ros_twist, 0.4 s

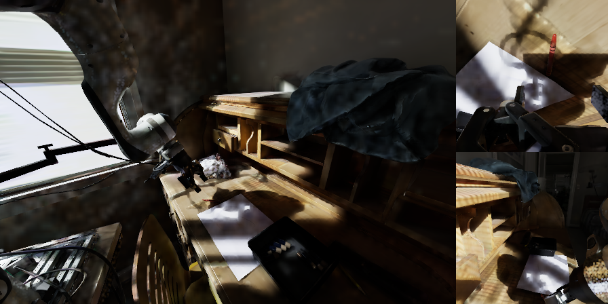R 468 274 84, 48 -31 -82, 54 84 0, 70. Camera 401 -293 469, 29 87 -39, 94 -34 -6

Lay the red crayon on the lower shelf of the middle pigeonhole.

twist: {linear: {x: 0.006, y: -0.003, z: -0.072}, angular: {x: 0.01, y: 0.01, z: 0.00}}
gripper: {position: 0.028}
